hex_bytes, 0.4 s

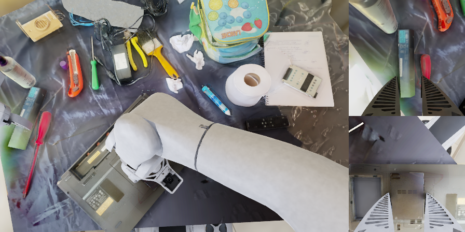R -46 725 65, -3 100 1, -64 -1 -77, 86. L -425 723 181, 0 100 -1, 98 0 -21, 56. Camera 781, 4 96 28, 100 -4 0

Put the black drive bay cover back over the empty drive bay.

7F87F084180080080044B800800800800800800861
